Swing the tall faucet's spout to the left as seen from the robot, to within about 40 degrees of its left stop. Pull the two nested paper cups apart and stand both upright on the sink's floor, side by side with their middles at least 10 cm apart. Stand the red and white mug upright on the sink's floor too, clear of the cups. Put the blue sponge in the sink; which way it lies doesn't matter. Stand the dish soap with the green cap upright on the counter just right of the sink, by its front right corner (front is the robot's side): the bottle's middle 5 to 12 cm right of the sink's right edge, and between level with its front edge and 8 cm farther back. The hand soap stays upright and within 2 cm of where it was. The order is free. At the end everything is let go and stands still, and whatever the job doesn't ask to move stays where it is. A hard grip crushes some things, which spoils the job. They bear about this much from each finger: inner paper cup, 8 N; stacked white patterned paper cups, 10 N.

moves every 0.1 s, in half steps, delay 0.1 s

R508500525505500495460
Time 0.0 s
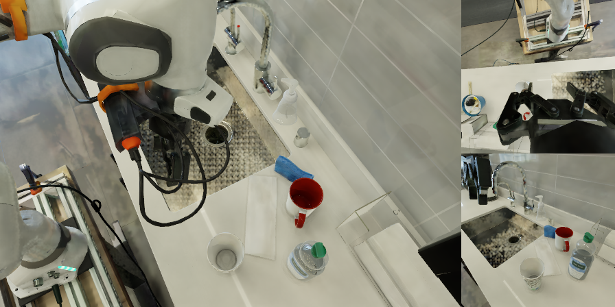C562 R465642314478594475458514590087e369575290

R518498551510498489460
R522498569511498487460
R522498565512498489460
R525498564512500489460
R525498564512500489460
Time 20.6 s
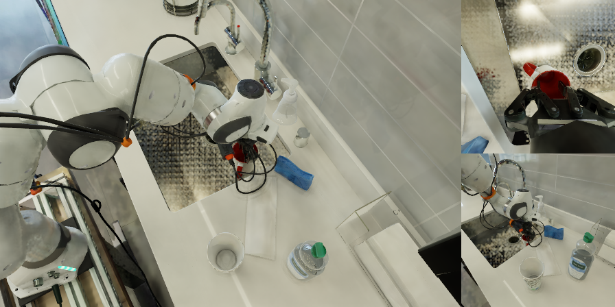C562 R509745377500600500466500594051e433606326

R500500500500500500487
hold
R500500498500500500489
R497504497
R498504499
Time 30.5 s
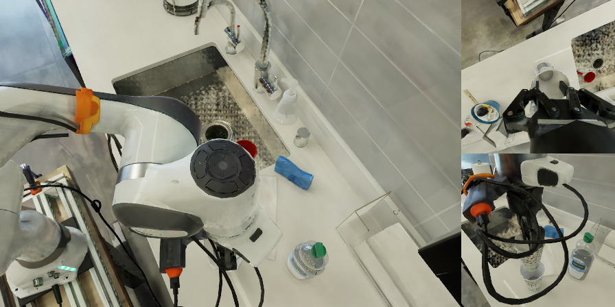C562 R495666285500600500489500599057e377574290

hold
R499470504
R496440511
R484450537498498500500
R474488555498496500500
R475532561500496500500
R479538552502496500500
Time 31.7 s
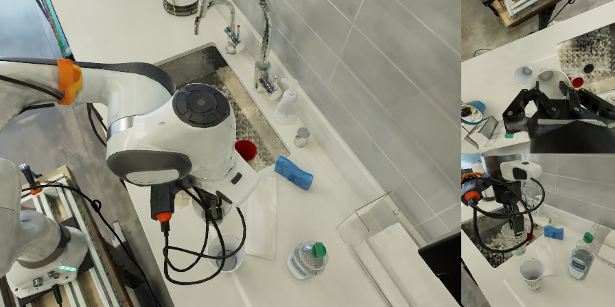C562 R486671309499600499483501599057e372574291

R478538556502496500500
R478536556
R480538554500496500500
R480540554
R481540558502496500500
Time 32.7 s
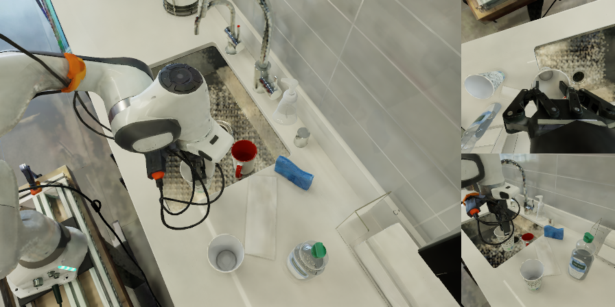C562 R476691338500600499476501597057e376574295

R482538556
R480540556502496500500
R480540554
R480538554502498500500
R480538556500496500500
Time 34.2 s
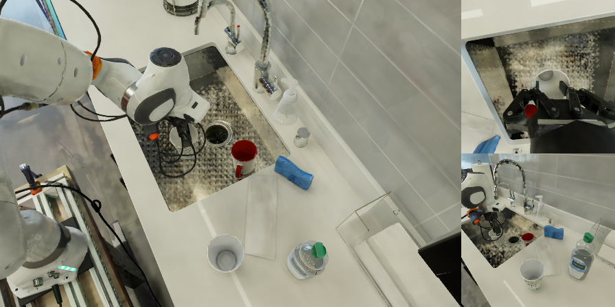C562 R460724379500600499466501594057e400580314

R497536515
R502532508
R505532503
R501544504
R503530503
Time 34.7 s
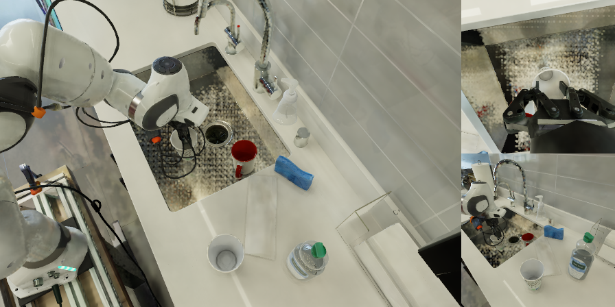C562 R459735382499600499466501594057e408584319

R504516501
R502514500
R500522500
R502518500
R504514501
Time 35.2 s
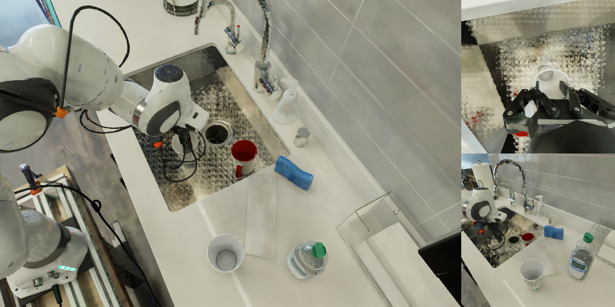C562 R459739382500600499466501594057e412587322

R504512501
R502516501
R502514500
R502506500501500498487
R504500499500500498487
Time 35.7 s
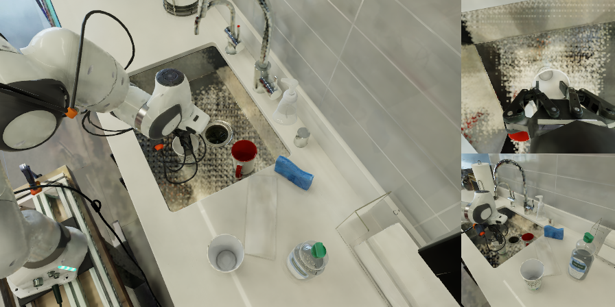C562 R459742382500600499466501594055e413589323

R501500498500500500489
hold
hold
R500500500
hold
hold
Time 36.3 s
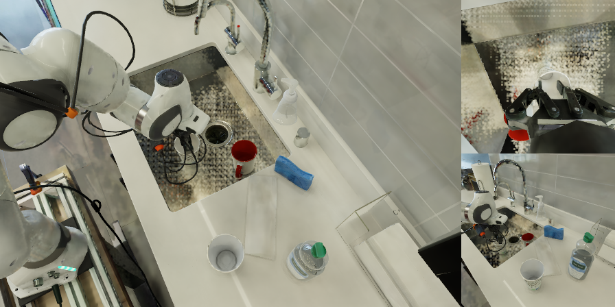C562 R459742382500600499466501594044e413588323

hold
R500466500
R500432500
R503398485
R504392472
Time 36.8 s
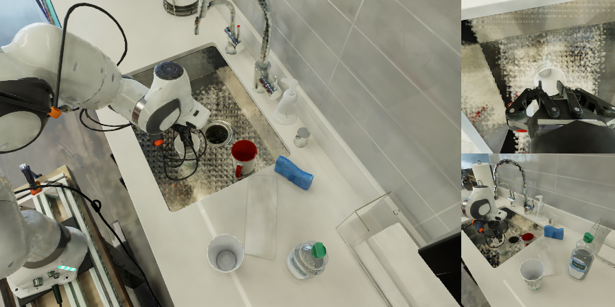C562 R460730382500600500466501594044e407584318

R513410450500502500500
R518424438500504500500
R519452434500506500513
R519466440500506500513
R519480442500504500511
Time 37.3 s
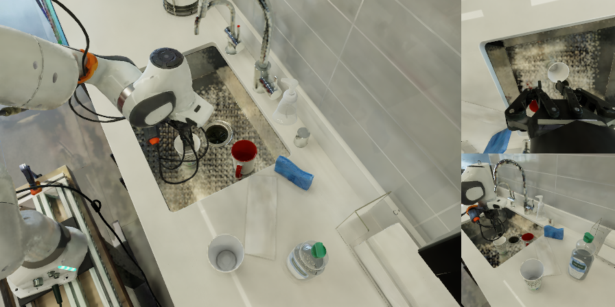C562 R465712368501600499469501595055e392577307

R520480438500504500500
R520480436500504500500
R518480438500504502500
R518480438500504502500
R522480435500504500500
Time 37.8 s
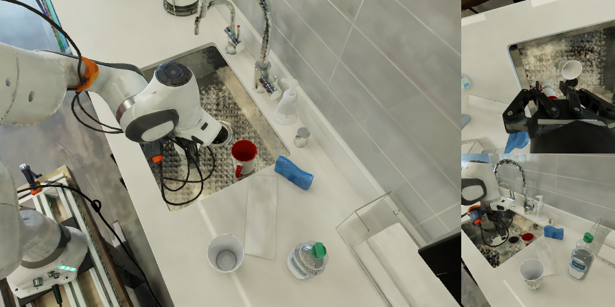C562 R471707351500600500473500596057e386575301

R522478437500504500500
R518480438500504500500
R520480438500506500500
R522480437
R520480438498504500500
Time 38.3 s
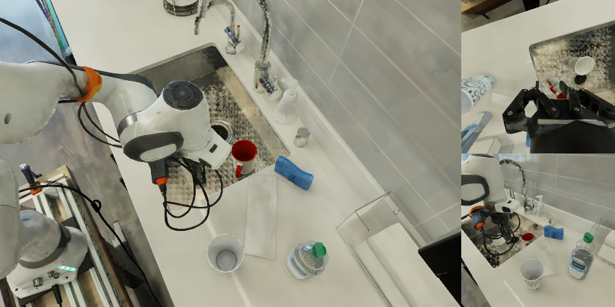C562 R477702335500600500477500597057e382575297

R522480435
R522478437500504500500
R522480435500506500500
R522480435
R522480437498504500500
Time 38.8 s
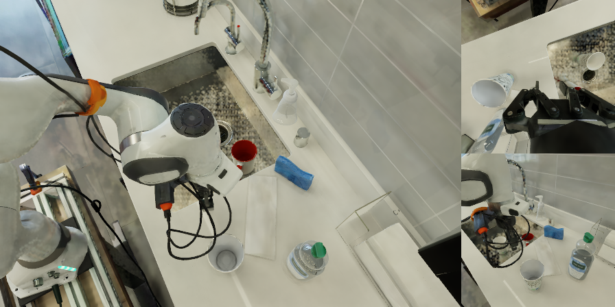C562 R483697319500600500481500598057e380574294

R523478439
R522478437500504500500
R522480437500506500500
R522480435
R522480437498504500500
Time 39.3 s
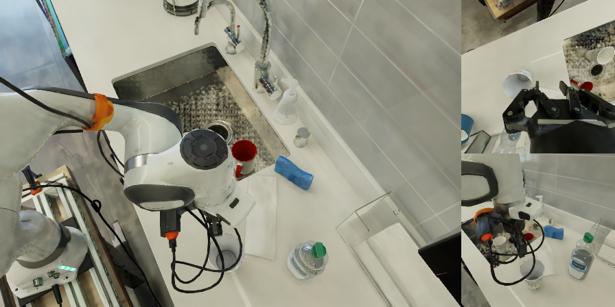C562 R488691303500600501486499599057e380574293

R523482439
R514490462
R511494469498502500500
R511492469
R515490459498504500500
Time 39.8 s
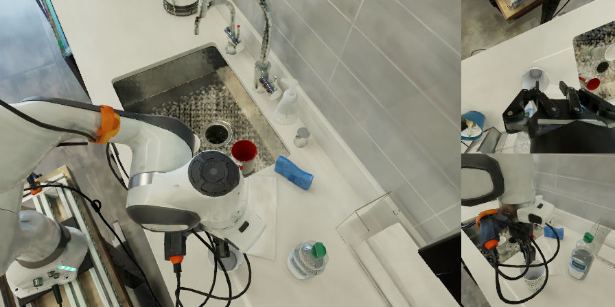C562 R492688292500600500488500599057e382575292

R510494471
R507508486
R504516489
R505518488
R504514489
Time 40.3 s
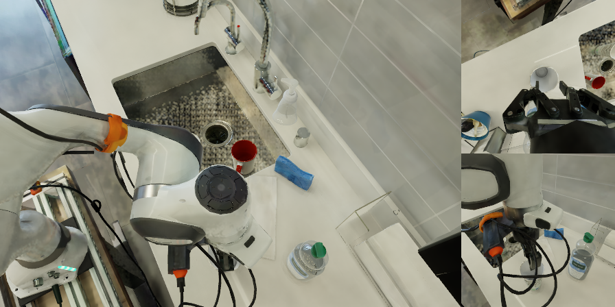C562 R494689287500600500489500599057e384575291

R504512491500502500500
R504514491
R504516491
R503510497
R501504498
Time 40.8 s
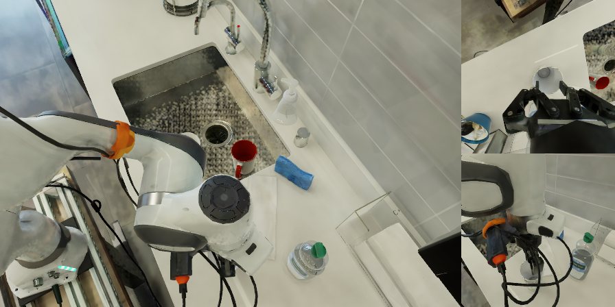C562 R495692285499600500490500599057e387575291

hold
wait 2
R502506500
R500512500
R500516500501500498500
R502516500
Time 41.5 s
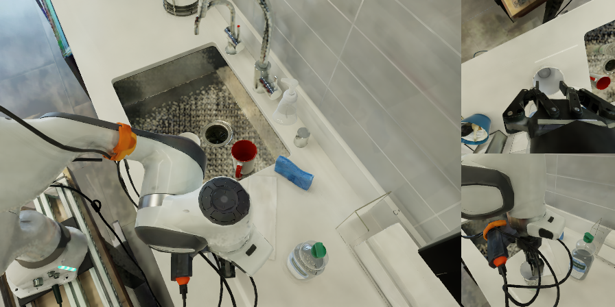C562 R495694285500600500490500599057e387575291

R502514500
R502512501
R500512502
R500514500
R500512500
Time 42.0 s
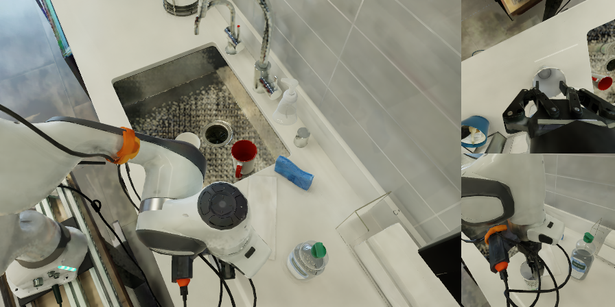C562 R495697285500600500490500599057e389575292

R502514500
R500514500
R500512500
R500510500
R502506501
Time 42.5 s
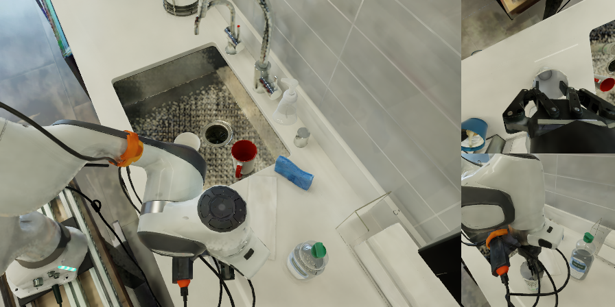C562 R495699285500600500490500599057e390575292

R502508500
R502510500
R500510500
R500512500
R498512500
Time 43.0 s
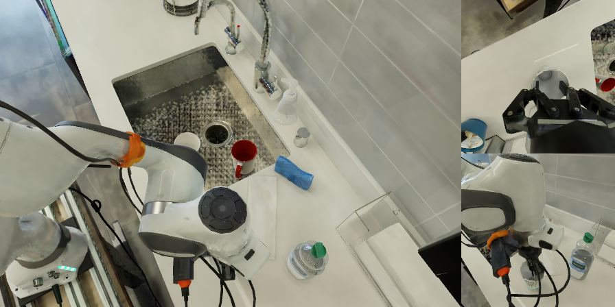C562 R495700285501600500490500599057e391576292

R500500500
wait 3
R500490500
R500480500
R500456500
R498442499
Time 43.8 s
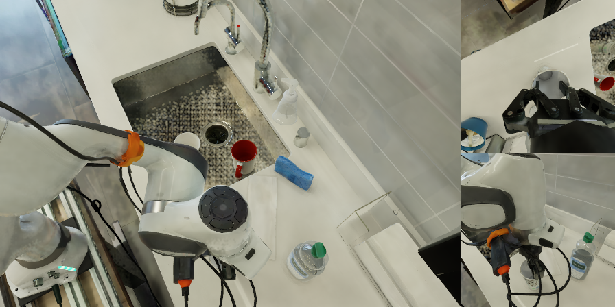C562 R495697285501600501490499599057e390575292

R498460499
R498490500
R500510500
R502504500
hold
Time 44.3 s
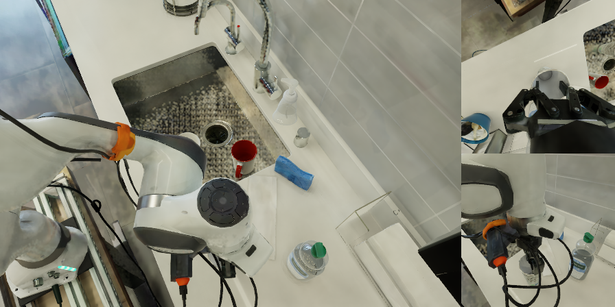C562 R495692285500600501490499599057e386575291

hold
hold
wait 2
R491500525500498500500
R485500551500494500500
R479498569500494500500
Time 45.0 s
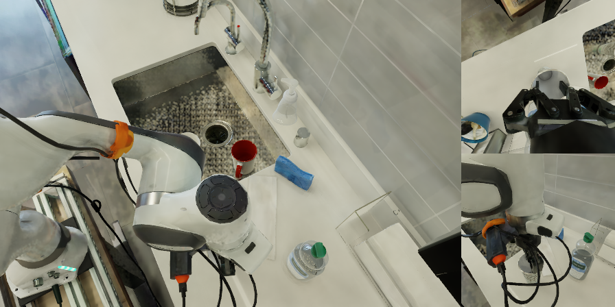C562 R494692290500600501487500599057e385575292

R480498564500494498500
R481500560500494500500
R480500564500494500500
R483498566500494500500
R480498564500494500500
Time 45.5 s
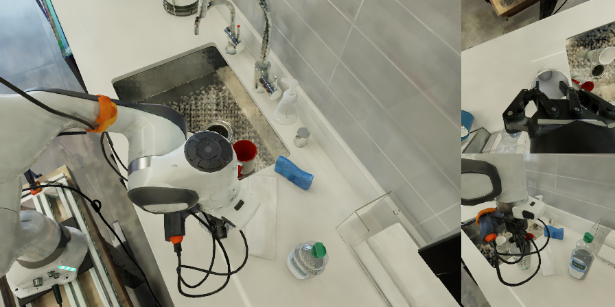C562 R489691307501600500481500598057e381574293

R480498564500494500500
R480500564500494500500
R481498566502494500500
R478498565502494501500
R480500564502494500500
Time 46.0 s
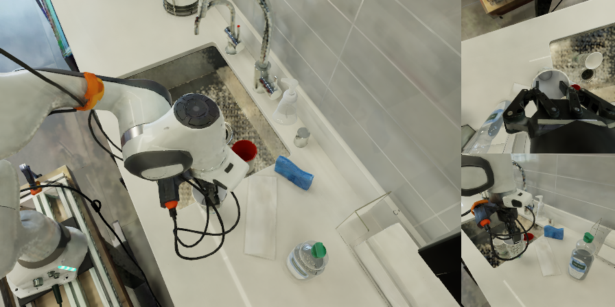C562 R483691324501600500475500597057e379574294

R480502564500494500500
R481506566500494500500
R483510566500494502500
R486522563500492502500
R488528560502492500500
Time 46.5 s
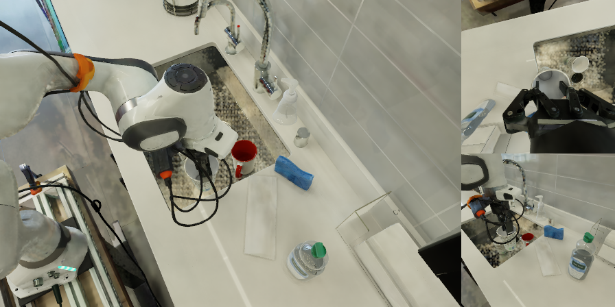C562 R478693341500600499469501595057e380574297

R486540555502494500500
R487546548502496500500
R493556539
R495562532
R495566522
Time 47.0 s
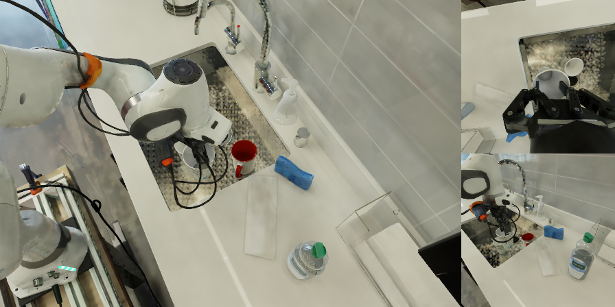C562 R475705352500600500465500594057e388576302

R497566515
R502568508
R503568503
R502570501
R504568501
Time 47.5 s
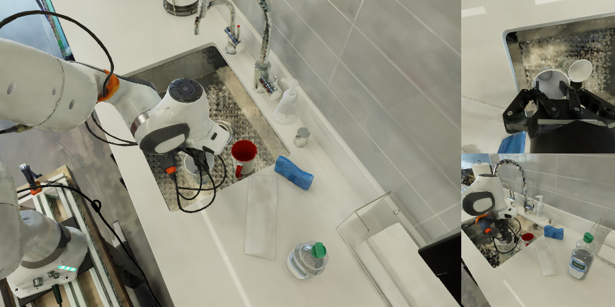C562 R474723354500600500465500594057e399579307

R504540501
R504534501
R504532501
R502544500
R504532501
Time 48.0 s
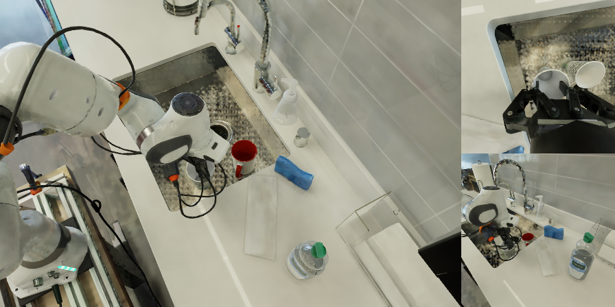C562 R474734354500600500465500594057e407582311

R504518501
R504514501
R502522500
R504520501
R502516501
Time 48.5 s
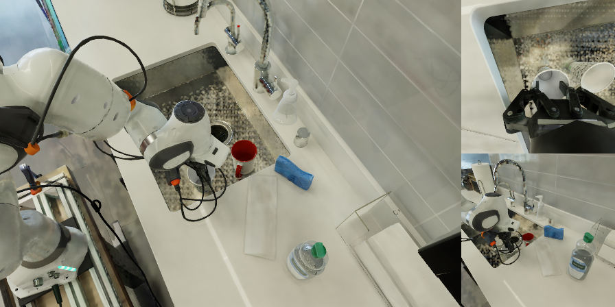C562 R474739354500600500465500594057e412585313

R502514501
R504518501
R504514501
R504508501500500500487
R502502500500500500487
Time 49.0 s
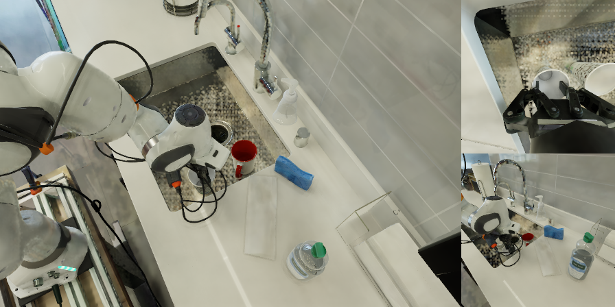C562 R474742354500600500465500594055e414586314

R502500500500500500489
hold
hold
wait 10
R500470500
R500438500
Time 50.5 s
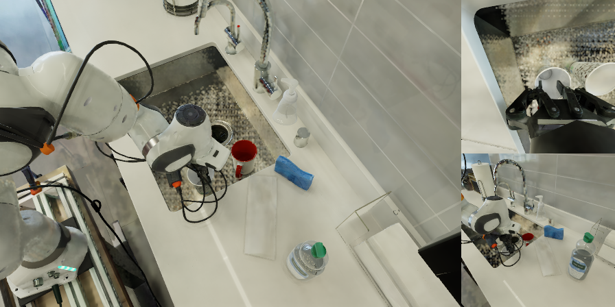C562 R475741354501600500465500594043e412585312

R512408481
R519404460500504500500
R534422436500506500540
R539432431500506498540
R545436430500506498540
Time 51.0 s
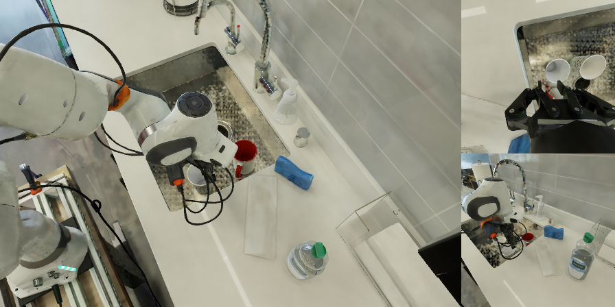C562 R482719343502600500469501595055e399578304

R545434430502506500532
R543432430502506500523
R543432430502504500515
R543434430500504498506
R543434430500506498500
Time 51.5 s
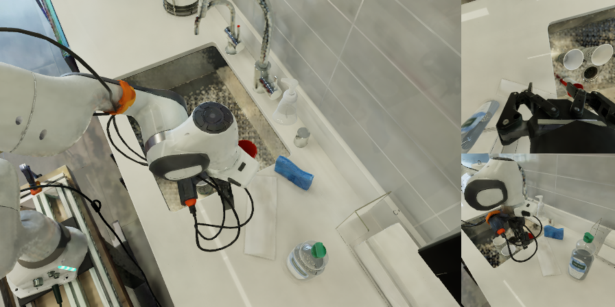C562 R494701325503600501474500597087e393576298

R545434430500506498500
R545432430500506500500
R547432431500506500500
R550434435500506500500
R556436440500506498500
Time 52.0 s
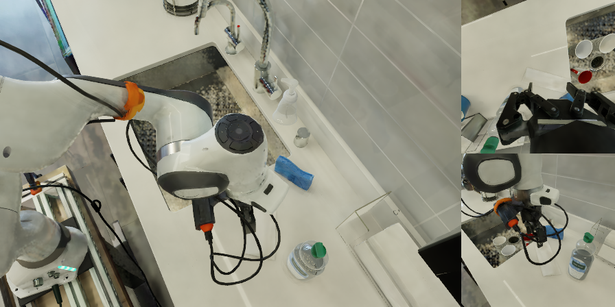C562 R507683306505600501480501598087e393576295

R560436443500506498500
R563434446502506500500
R566434449502506500500
R571434452
R572436456500506500500
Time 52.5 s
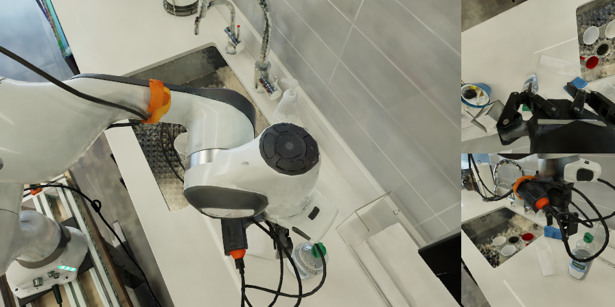C562 R524666291507600500485501599087e401578294

R567440462502506500500
R563446462502506500500
R550474470
R540498478500504500500
R532512486
